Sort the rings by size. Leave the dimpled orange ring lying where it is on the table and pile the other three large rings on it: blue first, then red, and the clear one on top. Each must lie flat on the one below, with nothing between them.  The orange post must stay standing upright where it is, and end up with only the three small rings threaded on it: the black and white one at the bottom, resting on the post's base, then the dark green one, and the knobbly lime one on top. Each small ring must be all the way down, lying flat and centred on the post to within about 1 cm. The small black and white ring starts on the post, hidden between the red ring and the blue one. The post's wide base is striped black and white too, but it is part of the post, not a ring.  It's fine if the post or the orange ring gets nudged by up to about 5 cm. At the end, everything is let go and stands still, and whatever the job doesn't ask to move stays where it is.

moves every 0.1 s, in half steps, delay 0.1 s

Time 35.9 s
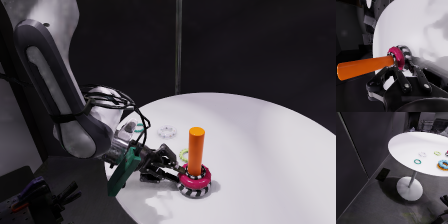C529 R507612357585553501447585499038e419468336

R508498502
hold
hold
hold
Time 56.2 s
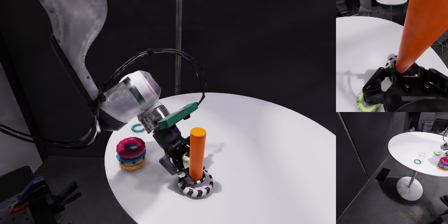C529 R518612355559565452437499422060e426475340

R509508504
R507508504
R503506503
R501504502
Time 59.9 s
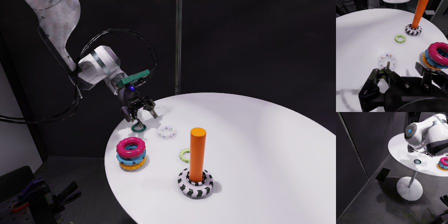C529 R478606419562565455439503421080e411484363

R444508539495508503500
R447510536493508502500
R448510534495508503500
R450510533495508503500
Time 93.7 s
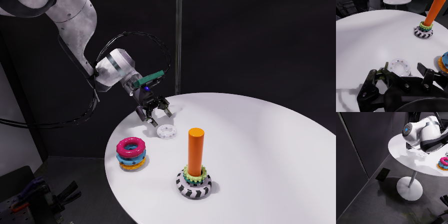C529 R494608423562564454438503421088e417492366

R483530518494504507500
R484526512496506507500
R483524508496506507500
R484520504496506507500
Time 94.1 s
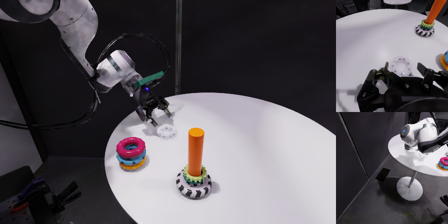C529 R494610425562563454438503421088e417494367

R485518502496504507500
R485518502496504507500
R485518502496504507500
R487516501497504505500
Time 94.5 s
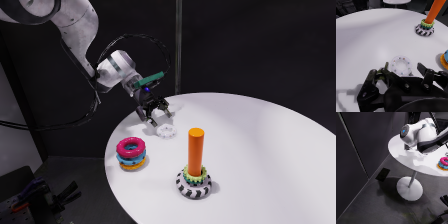C529 R493611425561564453437502422088e418495368

R493512502
R498508501
hold
hold
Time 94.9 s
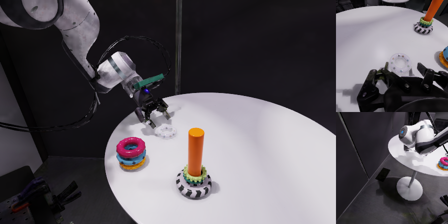C529 R492613425559564451436500423088e418497368

hold
R500496498
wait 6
R504510493
R509520490
R512528487
R514532485
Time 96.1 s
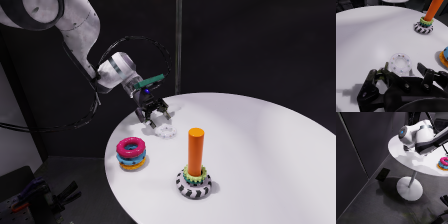C529 R493613424559564451436499423088e418498369

R516534488
R517532492
R515530498
R516530500
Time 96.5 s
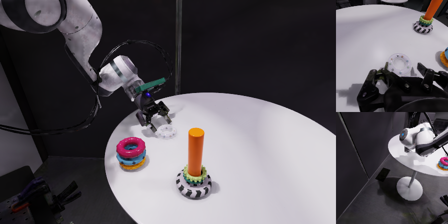C529 R493616422558564449435497424088e419499369

R518530503504496499500
R517528504507496498500
R516522508507496498500
R516518508507496498500
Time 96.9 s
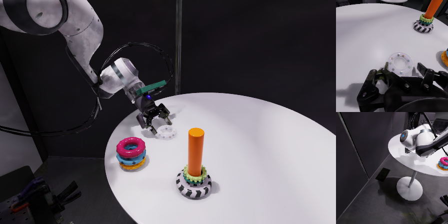C529 R494618421557564449435497424088e419500369

R514516510505496497500
R514514510505496497500
R514514510505496497500
R514512508505496497500
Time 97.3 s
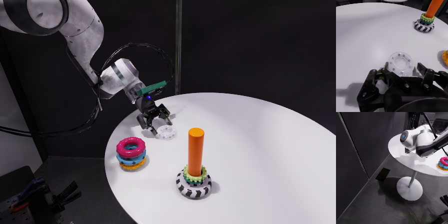C529 R494619421558564450436497423088e420500369

R511510505
R505506503
hold
hold
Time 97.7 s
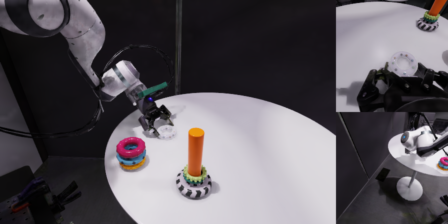C529 R496620422559564451437499422088e420501369

hold
hold
R500498502500500500460
R498498501500500500460
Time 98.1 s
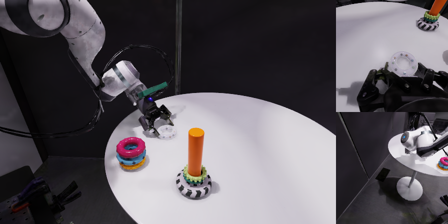C529 R496620422559564452437500422086e420501369

R498498501500500500460
R498500500500500500460
R495476497500500500460
R491454494500500500460
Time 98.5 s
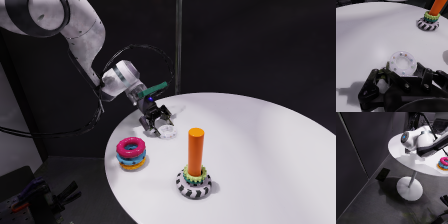C529 R496620422559564452437500422083e420500369

R475422471
R456396445
R430386412
R412384384
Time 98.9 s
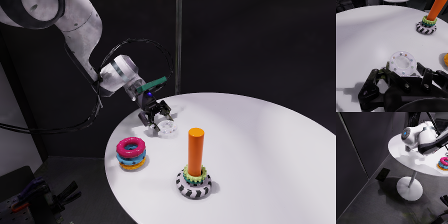C529 R494611421560564453438501422083e418493366

R423414398
R426432396
R428448397
R426456394
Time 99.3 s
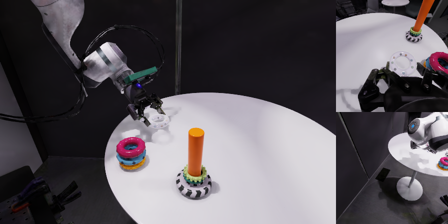C529 R486600410561563452438501422083e412480358

R440466414
R438470412
R435472409
R431474400
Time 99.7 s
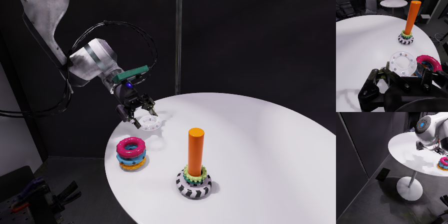C529 R479597400561563452438500422083e408472352

R441476417
R444482420
R447490424
R451496427
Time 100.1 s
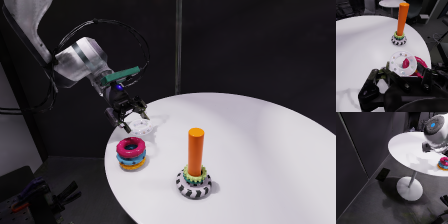C529 R473595392561563452438500422083e405467346

R455498433
R465494445
R474500456
R480504466
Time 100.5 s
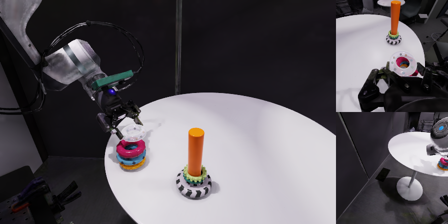C529 R468597386560564451437500422083e403465344

R483508471
R486510474
R490508477
R493510480
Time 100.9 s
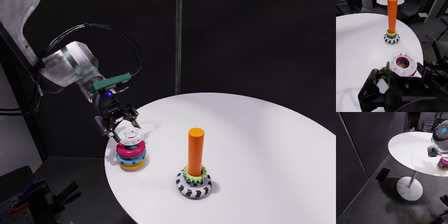C529 R467598384559564452437500422083e403464343

R495514480
R496512483
R496510483
R496506484
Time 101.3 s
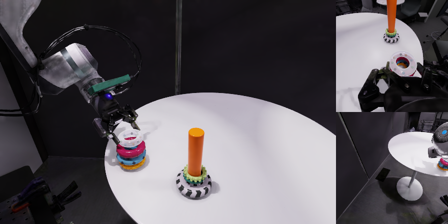C529 R466600383560564452437500422083e403464343

R496504484
R498502485
R498502485
R497502487
R496500491
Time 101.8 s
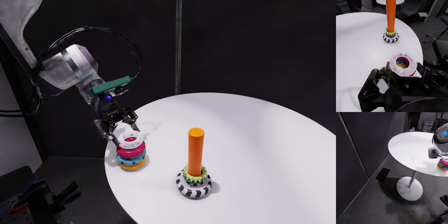C529 R466601382559564451437500422083e403465343

R497496495
R498494500
R498494500
R500494500
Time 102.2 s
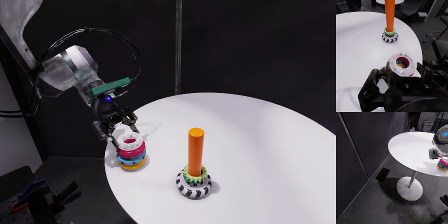C529 R466601382559564452437500422083e403464343

R500494500
R500496500
hold
hold
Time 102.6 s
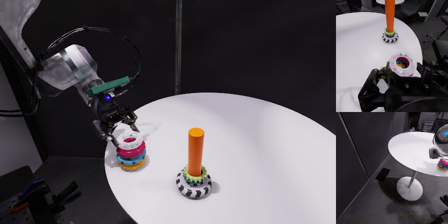C529 R466600382559564452437500422083e403464343

hold
hold
R500500500500500500514
R500500500500500500507
R487476509500500500507
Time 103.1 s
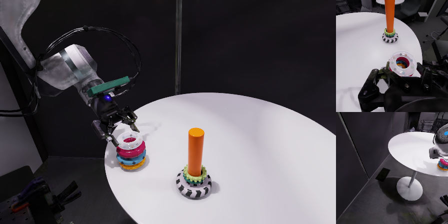C529 R466600382559564452437500422087e402464342

R474450520
R454418536
R435392543
R446410532494502500500
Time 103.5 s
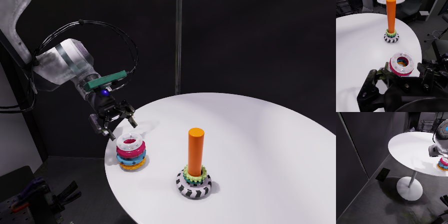C529 R462593386560565454437502422088e399462340

R464440520493502502500
R483472504493504502500
R495494495493504504500
R496500493493504504500
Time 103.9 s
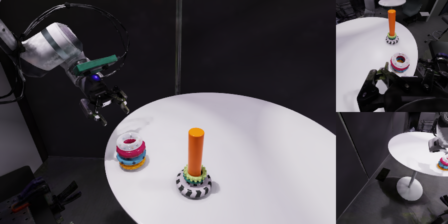C529 R458585390561565455438504421088e395459336

R495500495493504504500
R497500497493504502500
hold
R500502506
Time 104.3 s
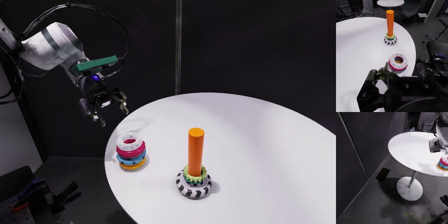C529 R457585388560564452437500422088e395459336

R500504508
R500504506
R501504502
hold
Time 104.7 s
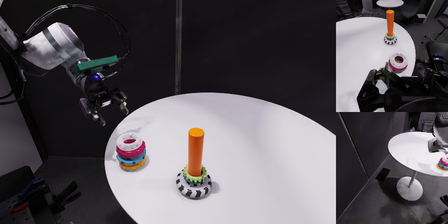C529 R457585389559564451437500423088e395459337

hold
hold
hold
hold
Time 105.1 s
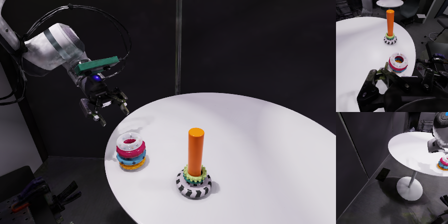C529 R457586389559564451437499423088e396460338

hold
hold
hold
hold
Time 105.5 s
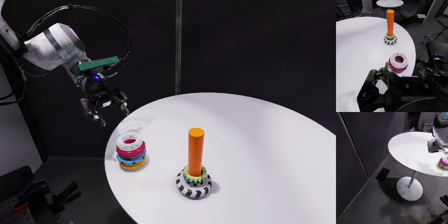C529 R457586389559564451437499423088e396460338

hold
hold
hold
hold
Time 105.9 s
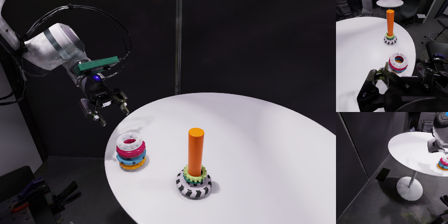C529 R457586389559564451437499423088e396460338

hold
hold
hold
hold
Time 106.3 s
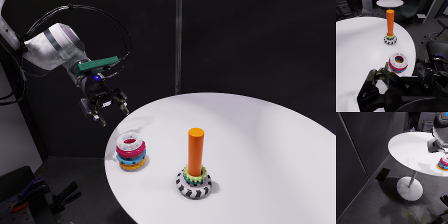C529 R457586389559564451437499423088e396460338

done
